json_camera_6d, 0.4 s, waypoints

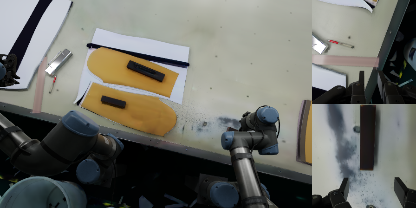R 457 132 1127, 0 29 96, -37 89 -26, 67. L -667 -114 978, 0 29 96, 10 95 -29, 21. Camera 1261, 0 -29 -96
{"right": {"position": [0.457, 0.132, 1.127], "rotation": [0.929, 0.354, -0.107, -0.370, 0.891, -0.265], "gripper": 0.067}, "left": {"position": [-0.667, -0.114, 0.978], "rotation": [0.995, -0.092, 0.030, 0.097, 0.953, -0.288], "gripper": 0.021}}

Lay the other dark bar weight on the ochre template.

{"right": {"position": [0.511, 0.145, 1.121], "rotation": [0.926, 0.362, -0.109, -0.378, 0.887, -0.266], "gripper": 0.067}, "left": {"position": [-0.667, -0.114, 0.978], "rotation": [0.995, -0.093, 0.030, 0.098, 0.953, -0.287], "gripper": 0.021}}
